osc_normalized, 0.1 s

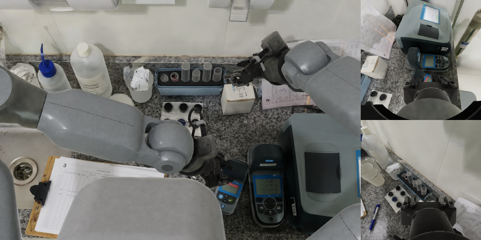R 584 -201 165, 41 42 -81, 71 -70 0, 54. L 307 -194 136, 8 -55 -83, -99 -15 0, 25. Camera -6 -72 1183, 40 1 -92, 2 -100 0

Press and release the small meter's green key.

[0.000, 0.000, 0.000, 0.000, 0.000, 0.000, -0.24, -0.042, 0.034, -0.024, 0.034, 0.007, 0.020, 0.79]
